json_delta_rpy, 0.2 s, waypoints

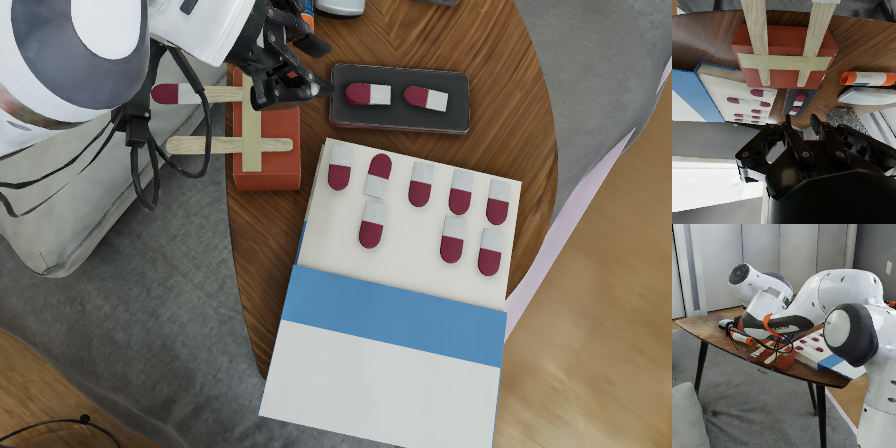R 608 -446 80, 13 -60 -79, 98 19 1, 40. Camera 299 -480 629, 27 0 -96, 10 -99 3

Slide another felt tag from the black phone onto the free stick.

{"arm": {"position": {"x": 23.5, "y": -47.5, "z": -9.8}, "rotation": {"roll": -0.1, "pitch": 0.0, "yaw": 0.9}, "grip": 0.45}}
